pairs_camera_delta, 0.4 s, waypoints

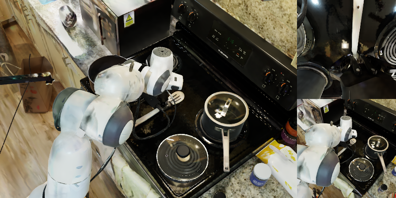R 52 40 1447, 0 62 78, -61 -62 49, 20. Camera 1181, 0 -62 -78

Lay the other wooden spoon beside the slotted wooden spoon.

position x=-2 y=-10 z=+13 rotation rx=-0.2 ry=-0.2 rz=-0.1 grip=+26
